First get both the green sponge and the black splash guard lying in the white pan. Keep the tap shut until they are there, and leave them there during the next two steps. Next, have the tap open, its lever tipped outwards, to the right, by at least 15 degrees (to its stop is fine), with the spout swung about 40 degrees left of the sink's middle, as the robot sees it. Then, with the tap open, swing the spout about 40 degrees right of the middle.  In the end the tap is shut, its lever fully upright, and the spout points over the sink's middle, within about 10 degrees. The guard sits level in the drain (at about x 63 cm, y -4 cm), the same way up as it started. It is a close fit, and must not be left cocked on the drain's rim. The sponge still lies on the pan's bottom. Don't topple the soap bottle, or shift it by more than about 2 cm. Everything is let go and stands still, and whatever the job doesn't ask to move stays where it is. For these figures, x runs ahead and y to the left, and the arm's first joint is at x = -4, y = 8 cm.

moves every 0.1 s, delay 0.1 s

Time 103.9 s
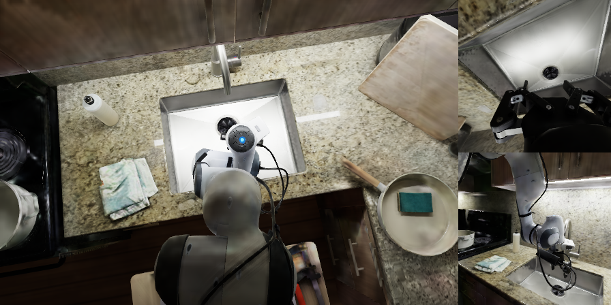C578 R515769319505597523402501519088e501625227

hold
hold
hold
R490500512501499502460
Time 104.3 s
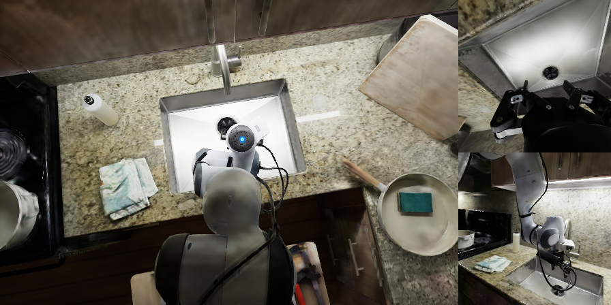C578 R515769319505597523402501519088e501625228

R480501524501498504460
R468516540501496508460
R460532549500495510461
R463555548500495512470
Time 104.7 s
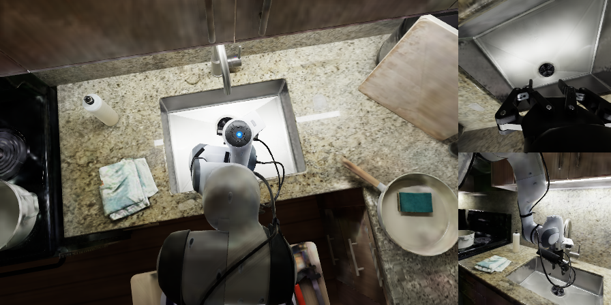C578 R509769325501597525401497515063e502628231

R467572544500496512479
R472583539500496512488
R475587539502497512500
R479575535502498511500
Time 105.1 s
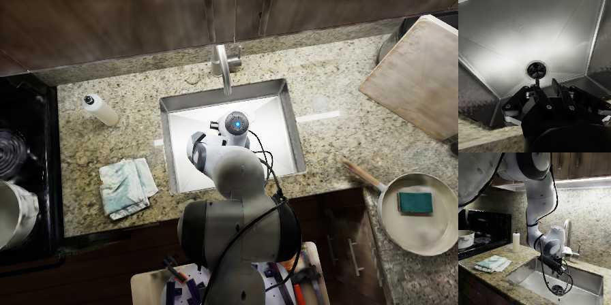C578 R499790337489596524401487509037e509645245

R482562531503499509500
R487538524502500507500
R490518518502500504500
R493504512502500503500
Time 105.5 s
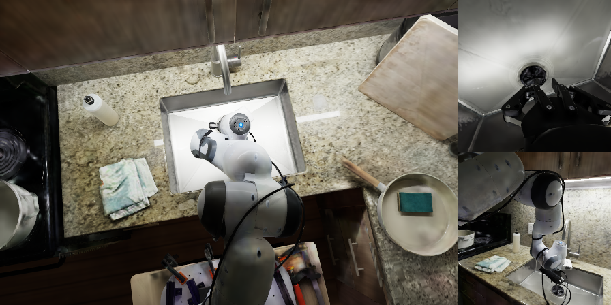C578 R496807343483595525402480507037e514660253

R494498507
R494497503
R495498501
R496499500
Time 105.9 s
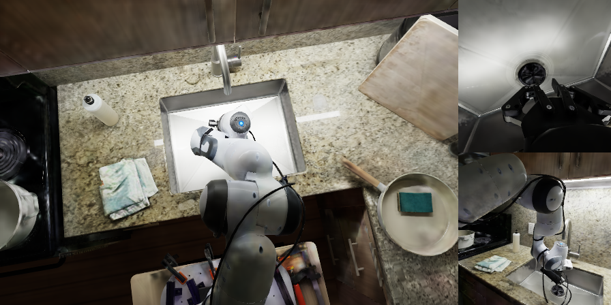C578 R495806345481595526402479507037e515663253

R498500499
hold
hold
hold
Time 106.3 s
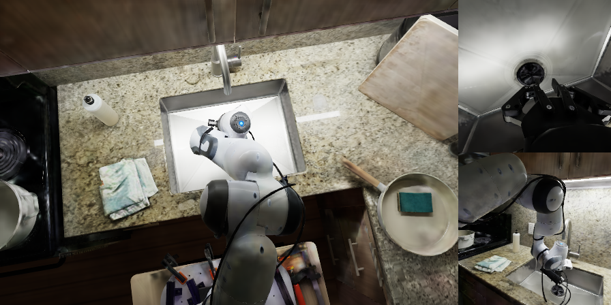C578 R495806345481595526403478507037e515663253

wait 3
R498509502
R496517504
R496519505
R495521508
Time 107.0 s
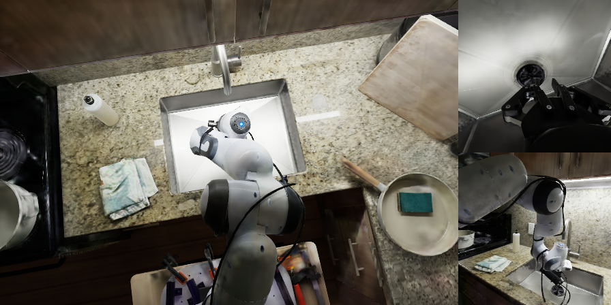C578 R494809344480595526403478507037e515665254

R495519509
R495517510
R496512509
R497511509
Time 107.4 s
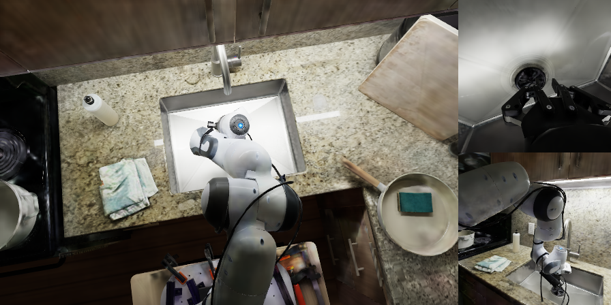C578 R493814345479594526403477507037e515669255

R498510508
R499510508
R499511508
R499510507
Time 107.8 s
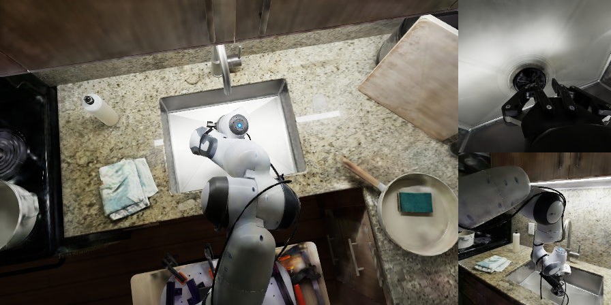C578 R492816346479594526403476508037e514672256

R499508506
R500506505
R500503505
R501502504
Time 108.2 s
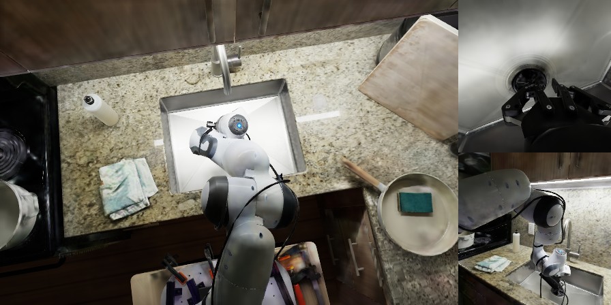C578 R492817347479594526403476508037e514674257

R501502504
R501502503
R501502503
R501502502
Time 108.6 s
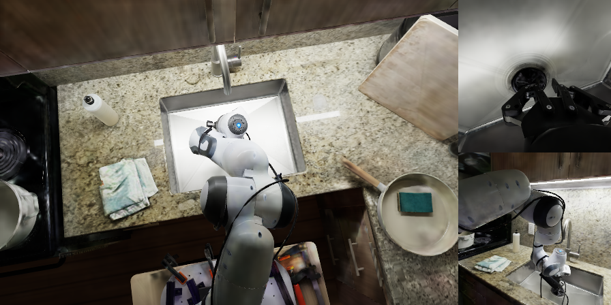C578 R492818347480594526403477507037e513674257

hold
hold
hold
hold
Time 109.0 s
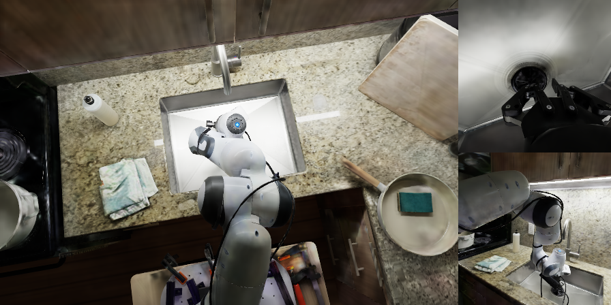C578 R492818348481595526403478506037e512674257

hold
hold
hold
R500499499499500500463
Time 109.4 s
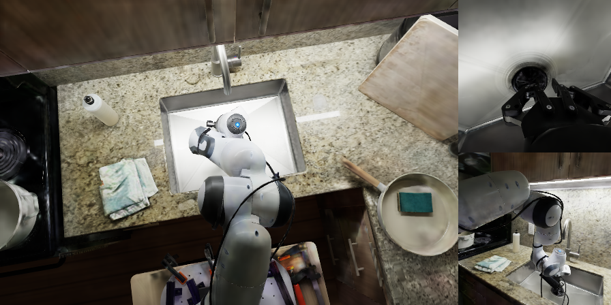C578 R492818348481595526403478507037e512674257

R500499499499500500463
R500499499499500500465
R500499499499500500475
R500499499499500500483
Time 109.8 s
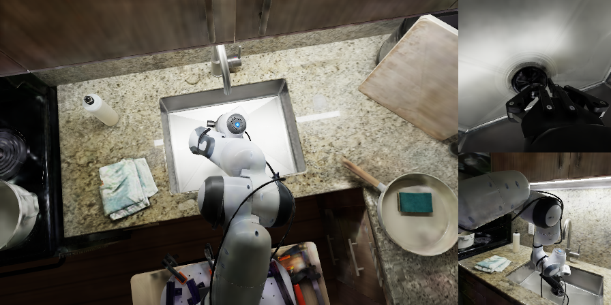C578 R492818348481595526403478507012e512674257

R500499499500499500492
R498499499
R498499499
R498499499
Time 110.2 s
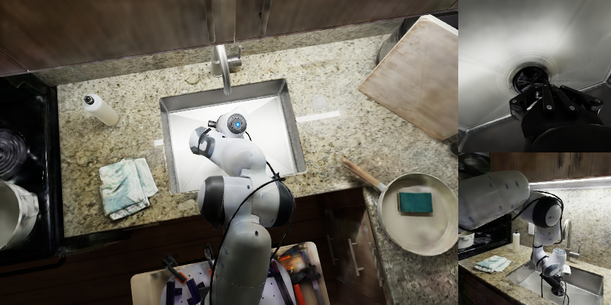C578 R493818348481595526403479507000e512674257

R498499499
R498499499
R498499499
R498499499
R498499499
R498499499
R498499499
R498499499
R498499499
R498499499
R498499499
R498499499
R498499499
hold
R504501499
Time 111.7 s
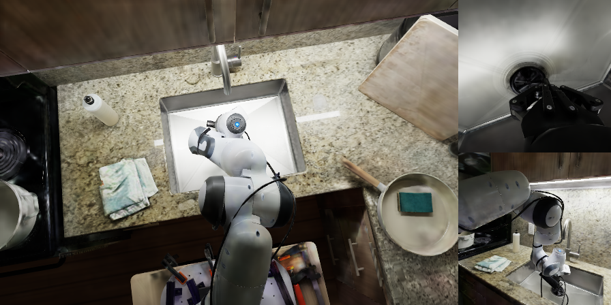C578 R490817348479594526403477506000e513674257

R509502499
R509501499
R508501499
R506501499
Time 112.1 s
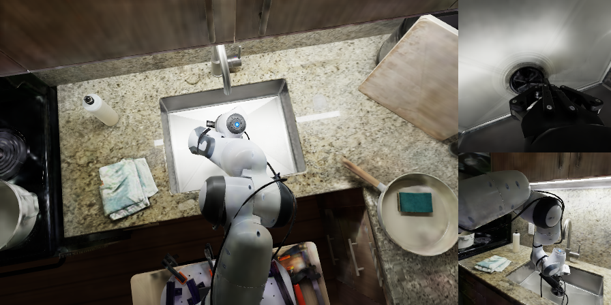C578 R491818348480594526403477506000e513674257

R503500500
R503500500
hold
hold
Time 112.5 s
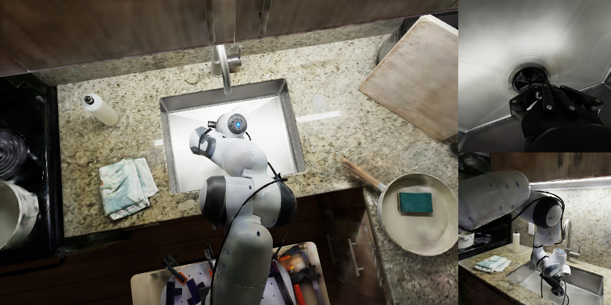C578 R493818347480595526403478507000e513674257

R498499501
R498499501
R498499501
R498499501
hold
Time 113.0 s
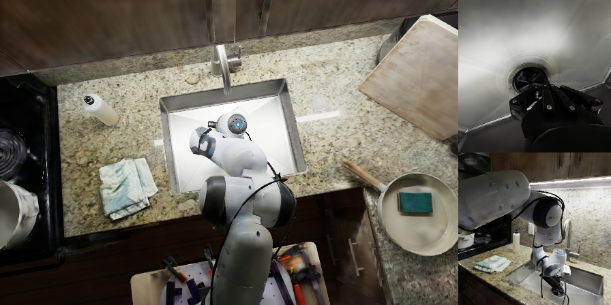C578 R492818347480595526403478507000e513674257

hold
hold
hold
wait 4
R503488498500502500536
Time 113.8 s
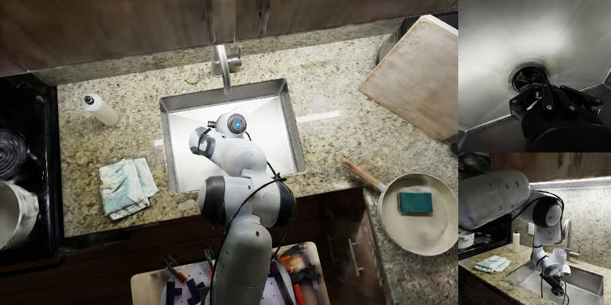C578 R492818348481595526403478506000e513674257

R507476496499503500536
R508475496498511503534
R507478496497520505526
R506485496497526507517
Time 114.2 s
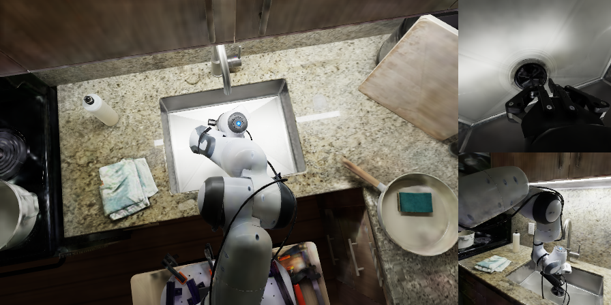C578 R494813348482594527403478511023e512671256

R505491497496528508509
R505494499497530508500
R505495501497530508500
R505495502497531508500
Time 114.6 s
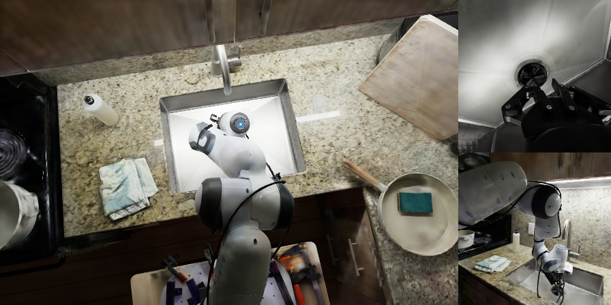C578 R496810348483594530413471541037e511667256

R504495503497531508500
R504494503497531508500
R504494504497530508500
R504494504497530508500
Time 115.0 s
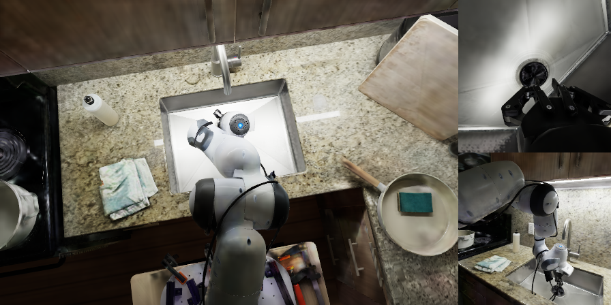C578 R498808349485594532429467563037e508666256

R504495505497530508500
R503496505497526507500
R501497505498522506500
R498499504498515505500
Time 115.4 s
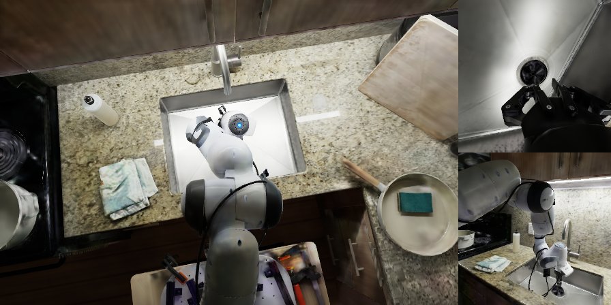C578 R501806350489594533454465581037e504664255

R497501503499509504500
R496502503499505503500
R496503502499503502500
R496503502499502502500
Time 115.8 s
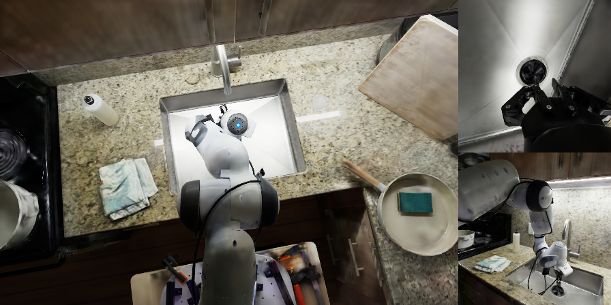C578 R501806350489594534459465584037e502664255

R495503502
R495503503
R496503503
R498503502
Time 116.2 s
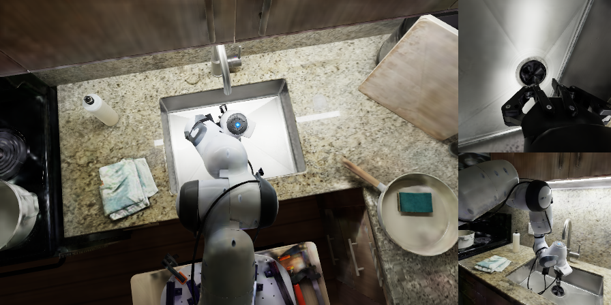C578 R500806350489594534461465585037e502664255

R499503501
R500504501
R501504501
R501503501
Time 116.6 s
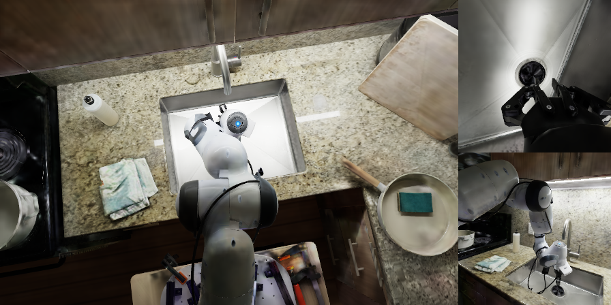C578 R500806351488594533461465585037e502664255

R501503501
hold
hold
hold
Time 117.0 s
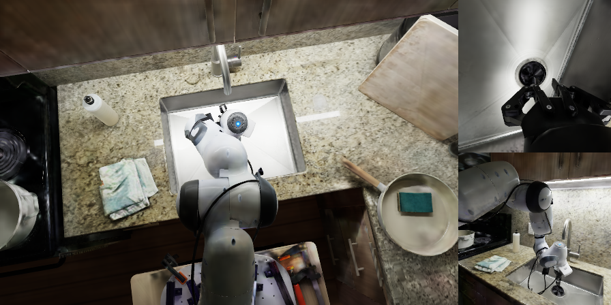C578 R500807351488594533461465585037e502665256

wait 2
R499506504499501498500
R497514508498503497500
R495520511497505496500
R492522513497505495500
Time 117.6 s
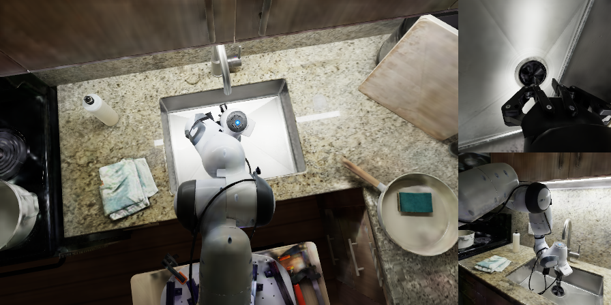C578 R500809352491594531462467587037e498667256

R492520512498504496500
R495518511499503497500
R499515508
R502513507
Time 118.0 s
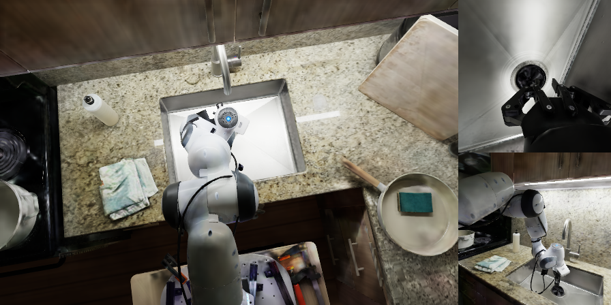C578 R497813354495595530464470588037e492673257

R503512506
R502511505
R500511504
R499510503
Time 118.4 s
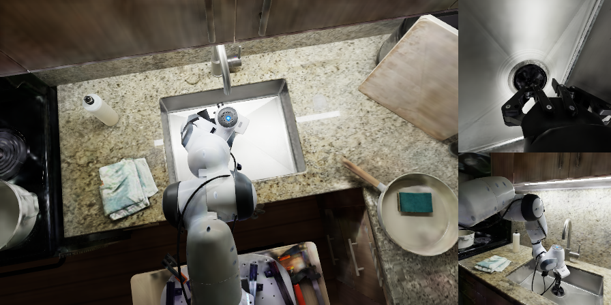C578 R498816356495595530464470588037e491676258

R499508502
R500505502
R500503501
R500502501
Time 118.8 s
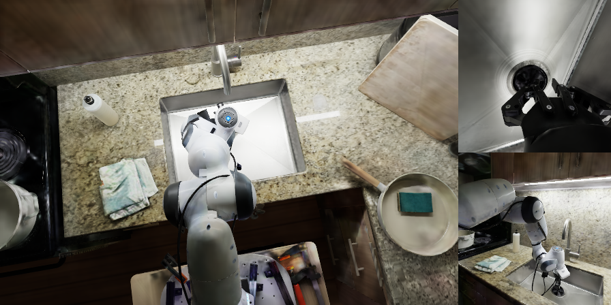C578 R498818356495595530464470589037e491678258

R500502501
R500502501
R500502501
R500502501
R500502501500499500463
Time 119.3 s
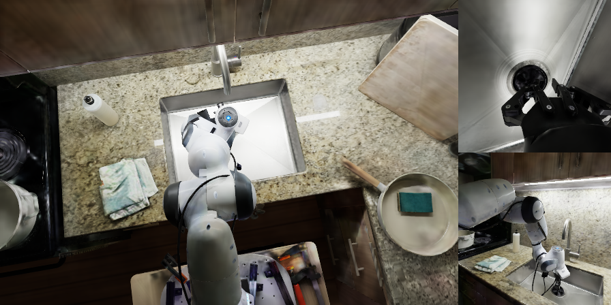C578 R498818356495595530465470589037e491678258

R499502501500499500463
R499501501501499500465
R498497502502499500474e502499500
R497498503502499500483
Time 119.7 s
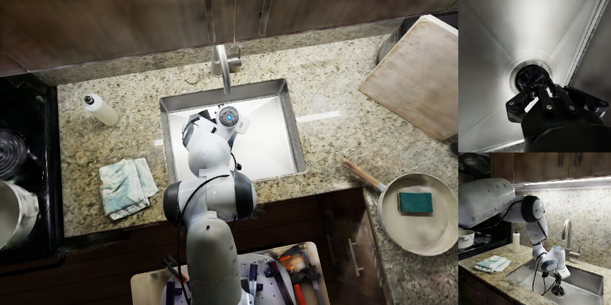C578 R498818356495596529465471589008e491678258

R499499499502499500492
R499499499502499500492
R499499499502499500492
hold
R499499499
R499499499
R499499499
R499499499
R499499499
R499499499
R499499499
R499499499
R499499499
R499499499
R499499499
R499499499
R499499499
R499497498
R500495497
R500491495
R500488494
R501481494
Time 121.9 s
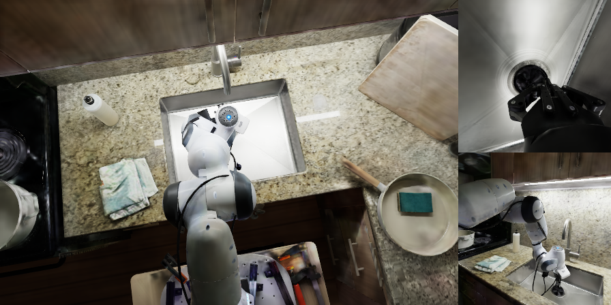C578 R498818356495596529465471589008e491678258

R501474493
R499468493502495498493
R498461492502491496493
R495456491503482492493
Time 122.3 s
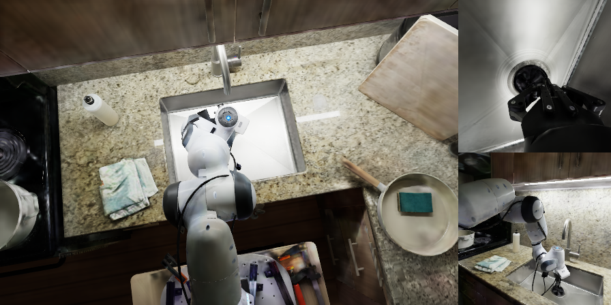C578 R498818356495595530464471589008e491678258

R493451489504474488493
R492452489504468486492
R500500500500500500492
R500500500500500500492
